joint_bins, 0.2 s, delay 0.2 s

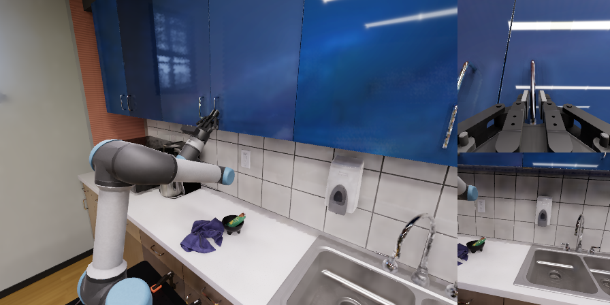R joints -171 -76 97 -247 -96 -6, 547 192 648, 71 0 71, 0 -100 0, 14. Camera -179 -533 751, 72 64 -27, 66 -75 0

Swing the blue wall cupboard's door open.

126 122 135 127 134 134 0
